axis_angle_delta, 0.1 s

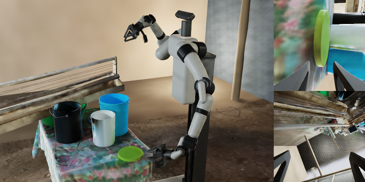R 283 -257 521, 80 4 -60, 28 86 43, 89. L 348 345 20, 74 -64 -21, 14 -17 98, 36. Camera 880 1716 912, -30 -89 -34, -95 32 0

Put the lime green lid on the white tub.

left position: 0.4 0.3 -0.3; rotation: -0.80 -0.01 0.60 2.5
